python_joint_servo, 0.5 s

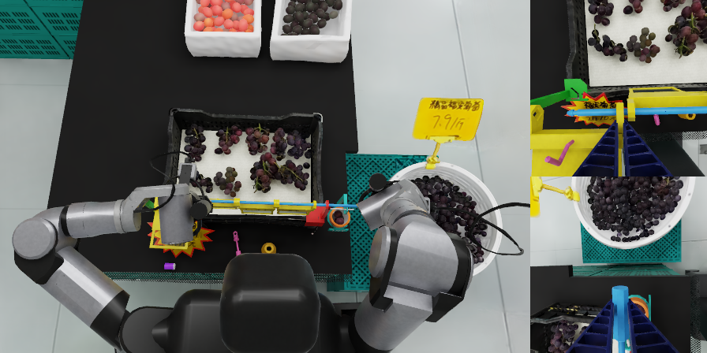R joints 13 -177 8 -131 -138 15 31, 325 -354 316, 20 -32 -93, -98 3 -22, 17. L joints -83 75 -59 -136 82 90 9, 326 178 320, 33 3 -94, -4 -100 -5, 8. Camera 79 -8 1394, 29 -1 -96, 1 -100 2
right.servo_j([0.222, -3.089, 0.133, -2.278, -2.403, 0.269, 0.534])
right.gripper.move(0.017)
left.servo_j([-1.445, 1.315, -1.024, -2.382, 1.428, 1.569, 0.150])
left.gripper.move(0.008)

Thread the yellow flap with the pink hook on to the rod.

right.servo_j([0.212, -3.101, 0.065, -2.300, -2.349, 0.284, 0.638])
right.gripper.move(0.000)
left.servo_j([-1.438, 1.335, -1.018, -2.380, 1.443, 1.560, 0.172])
left.gripper.move(0.000)
